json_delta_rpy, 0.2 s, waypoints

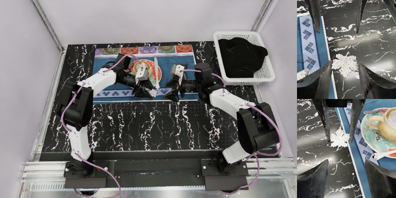R 320 -61 167, 23 92 -30, 97 -24 2, 58. L 322 6 147, -23 -93 -31, -97 23 2, 40. Camera -196 4 982, 50 2 -87, -1 -100 -3

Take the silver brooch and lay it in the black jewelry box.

{"right": {"position": {"x": -14.6, "y": -40.6, "z": -1.5}, "rotation": {"roll": -2.0, "pitch": 3.4, "yaw": -4.4}}, "left": {"position": {"x": 14.2, "y": 11.3, "z": 3.3}, "rotation": {"roll": -0.4, "pitch": -0.1, "yaw": 5.2}, "grip": 0.32}}
